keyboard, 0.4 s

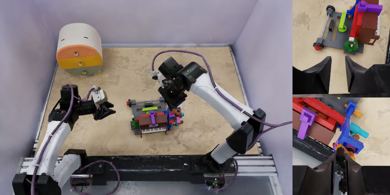R 115 754 376, -19 97 13, 78 7 62, 16. L -148 777 378, 88 35 33, 36 -1 -93, 26. Camera 966, 0 87 49, 100 0 0

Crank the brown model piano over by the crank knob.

R> x16
